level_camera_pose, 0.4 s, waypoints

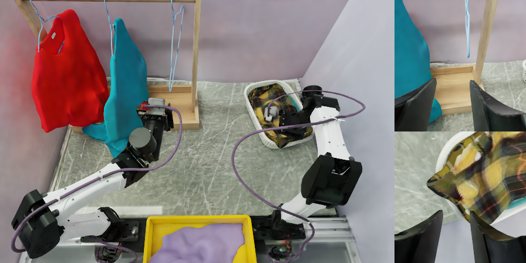R 388 799 513, -21 94 28, 18 -24 95, 40. L -95 637 501, 9 -13 99, 100 1 -9, 46. Camera 974, 3 85 53, 100 -4 0
R597700378479594528518476595040 L476659375509487599600501491046

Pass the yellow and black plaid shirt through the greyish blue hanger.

R609701382492597524489475596040 L476659375509487599600501491045
